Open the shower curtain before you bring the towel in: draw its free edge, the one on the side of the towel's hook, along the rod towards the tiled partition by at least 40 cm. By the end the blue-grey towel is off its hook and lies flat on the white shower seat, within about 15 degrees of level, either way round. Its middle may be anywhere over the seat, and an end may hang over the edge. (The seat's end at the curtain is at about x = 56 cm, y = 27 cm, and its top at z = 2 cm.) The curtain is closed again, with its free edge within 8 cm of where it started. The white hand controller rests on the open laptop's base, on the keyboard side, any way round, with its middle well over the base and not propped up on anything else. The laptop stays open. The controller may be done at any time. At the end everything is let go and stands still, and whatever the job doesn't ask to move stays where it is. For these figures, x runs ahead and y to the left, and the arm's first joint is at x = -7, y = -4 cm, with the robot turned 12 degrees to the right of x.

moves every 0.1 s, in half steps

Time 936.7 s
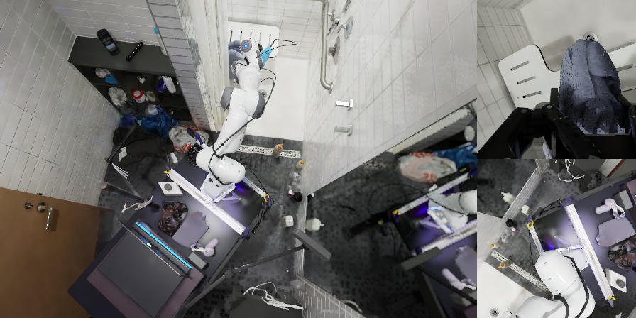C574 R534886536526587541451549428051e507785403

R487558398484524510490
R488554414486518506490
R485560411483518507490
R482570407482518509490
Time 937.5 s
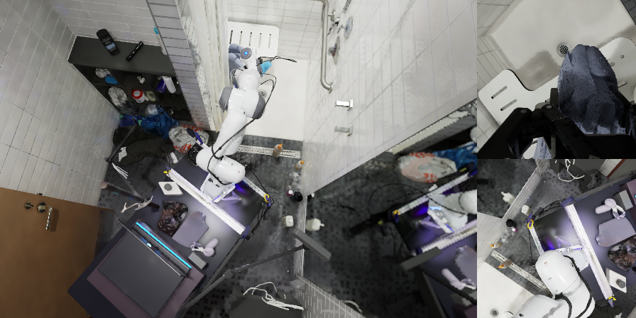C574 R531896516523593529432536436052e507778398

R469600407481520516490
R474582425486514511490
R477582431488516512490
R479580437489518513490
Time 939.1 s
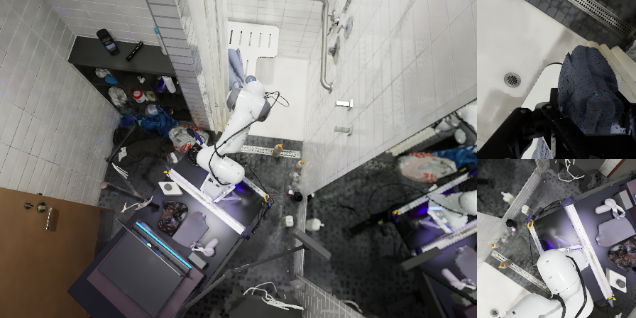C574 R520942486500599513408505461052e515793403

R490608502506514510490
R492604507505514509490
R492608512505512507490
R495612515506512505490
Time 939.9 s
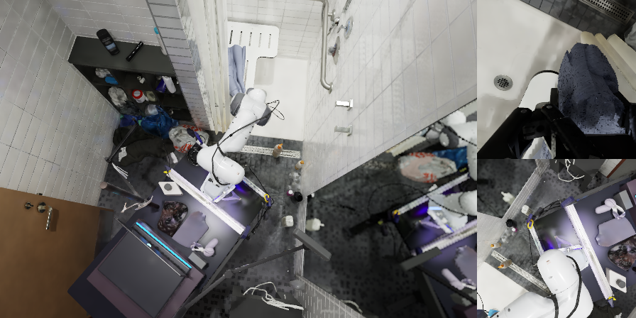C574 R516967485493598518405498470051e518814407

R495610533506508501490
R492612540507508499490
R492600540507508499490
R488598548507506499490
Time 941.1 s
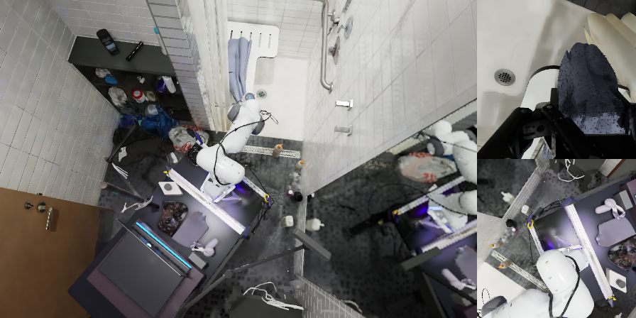C574 R513990499493596526402498478051e512845407

R494544517
R493544514
R491542514499498497490
R493540510
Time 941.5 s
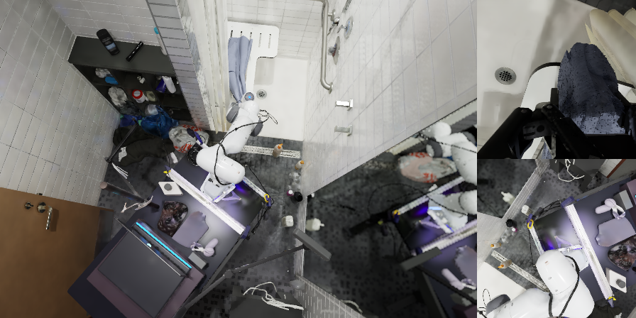C574 R513992501493596527402499479051e511849407

R493536505499498497533
R494532499499498497533
R495528497496498498533
R494526495496496498526
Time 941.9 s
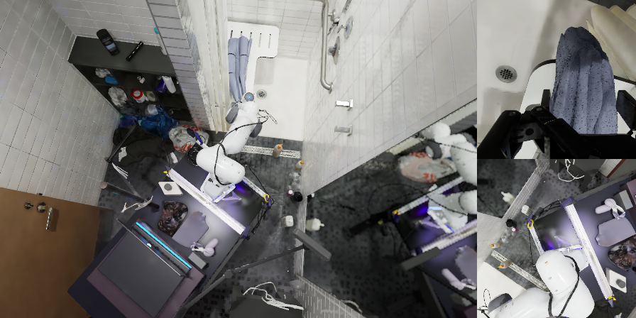C574 R513993503493596528402499480070e509852406

R493528492496496498518
R495526493496496498510e480520499
R496518494e482516500
R501510498
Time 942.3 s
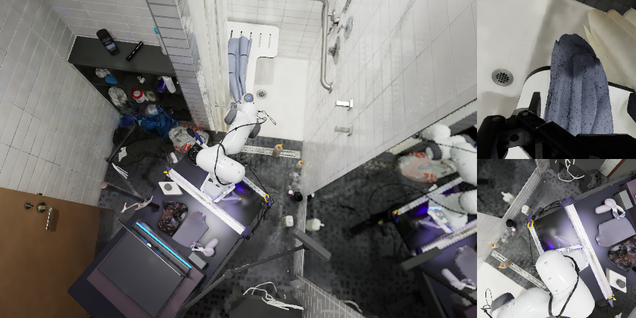C574 R511996501492596527402498479084e508855406

R504500500
R509498500
R510496498
R505498498
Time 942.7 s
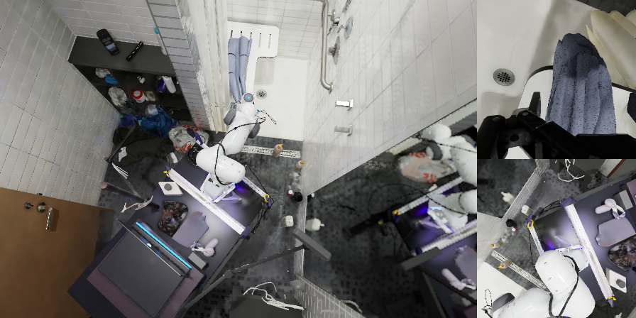C574 R512996502493596527402499478084e507855406

hold
R497498496
R496498498
R496498498
R497498496
R499498497
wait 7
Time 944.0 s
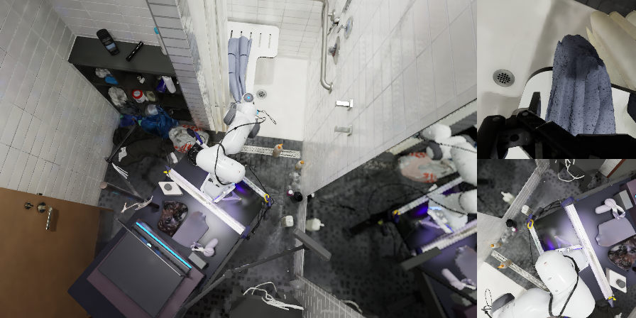C574 R512997502493596526402499478084e507855406

hold
hold
hold
hold
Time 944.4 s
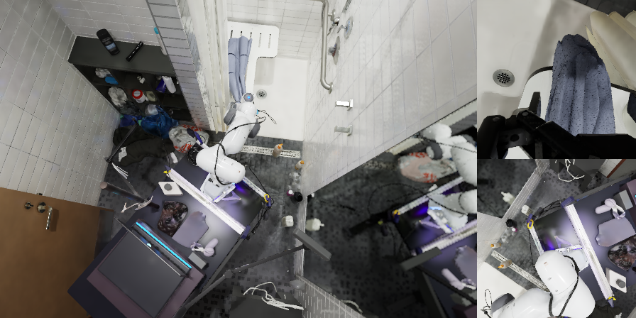C574 R512996502493596526402499478084e507853406

hold
R501456489
R500410478
R498368468500504500500
R495342455499510502500
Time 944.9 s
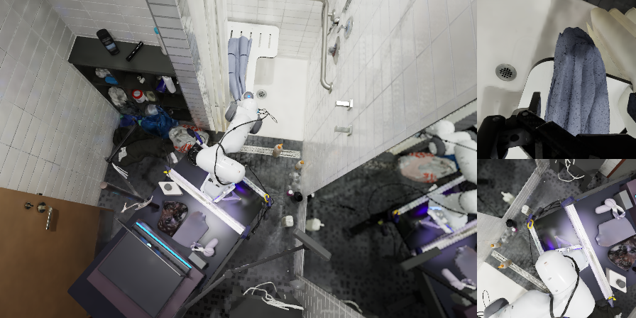C574 R513987501494596528403500478084e510842409

R487330445497518505495
R476330435497526507495
R466332433496534509490
R460334432497540510495
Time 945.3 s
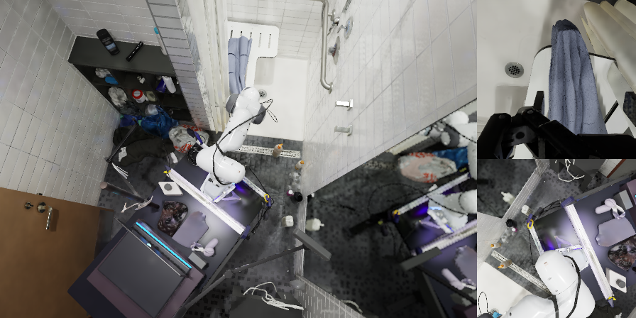C574 R512964496494596529401497490075e511816410

R455336436497542510490
R453336440499544511495
R453336444499544511489
R455336450500544509493
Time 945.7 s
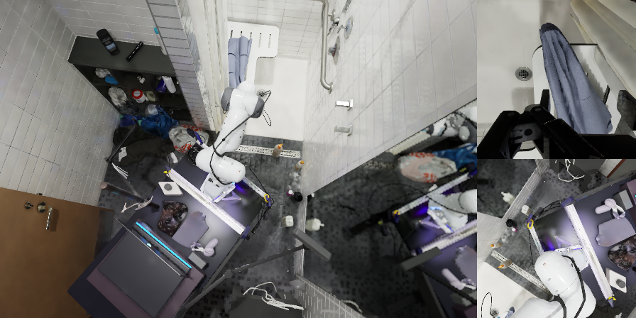C574 R507942489495596529401491512065e506793406

R455334454502544510489
R455334460504544511495
R455334465505542513490
R453336469506542514495
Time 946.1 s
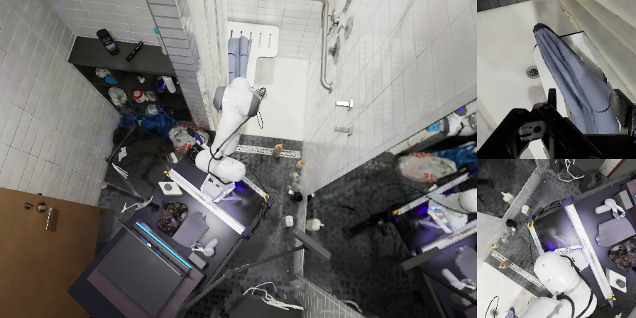C574 R503919484497595532407486534053e499773396

R451338472507540517490
R448338475509540518495
R446336479510540520488
R447336481512538521493
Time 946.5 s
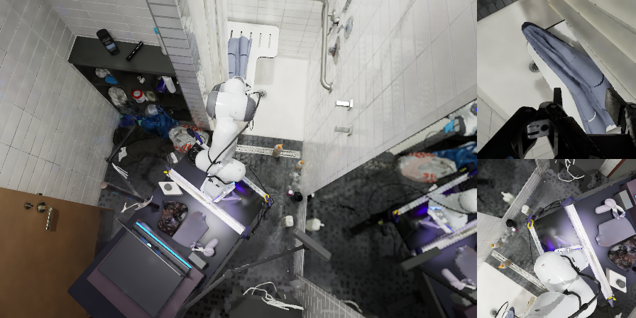C574 R498899481497593537416477550045e494759384

R451334486514538522489
R454336489516538523495
R454336494516536523489
R453336497517536524494
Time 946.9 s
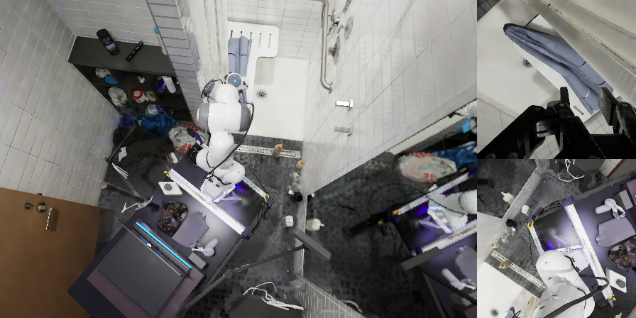C574 R492874479494589546433462564030e487748364

R453334502519536525489
R452332503520536523495
R449332504520536523488
R449332504520536523493
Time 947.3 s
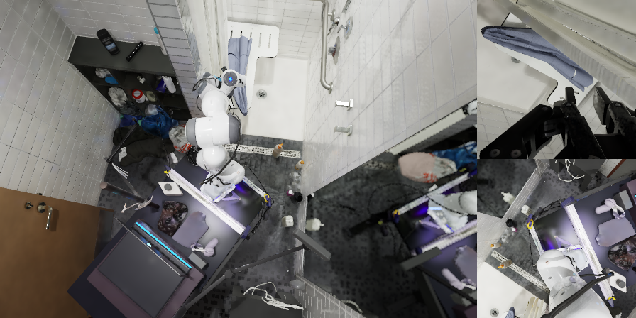C574 R487854479494584554449450570022e479743350

R450332503521536526488
R447334504521536526495
R447334508522534524490
R446334512522534524500
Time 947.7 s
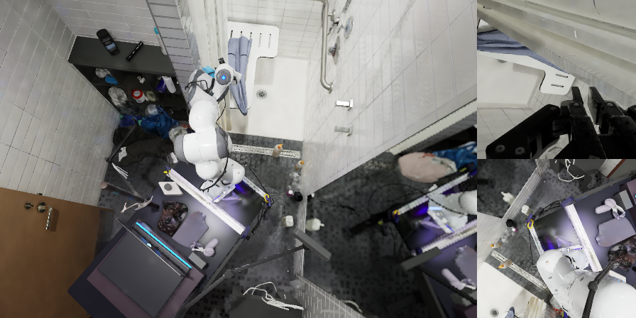C574 R481828479496575566472436572008e468743333

R448336521523532522492
R450334531523530522500
R452334546524526520495
R451336556523524518500
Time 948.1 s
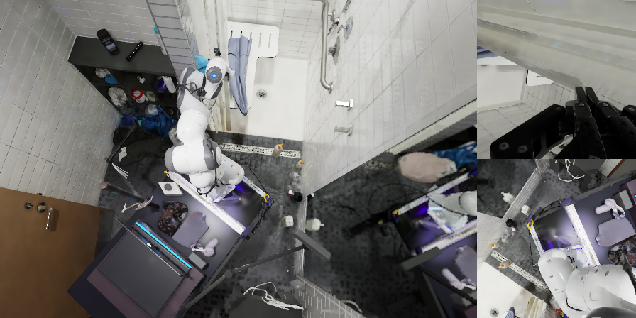C574 R476805481500566575491425566001e459745323

R452340568524520516500
R452342577524518516500
R462386561517512510500
R473426547508506506500
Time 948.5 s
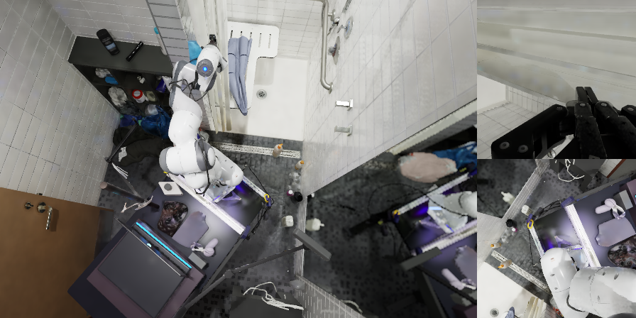C574 R472787488503558582501418558000e454747323

R480460533
R483474527
R482476524
R480476524
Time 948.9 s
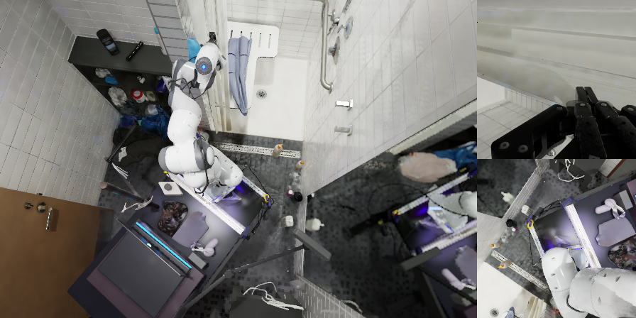C574 R472785489504557582502418557000e453747324

R481480522
R487486518
R494494513
R499500506
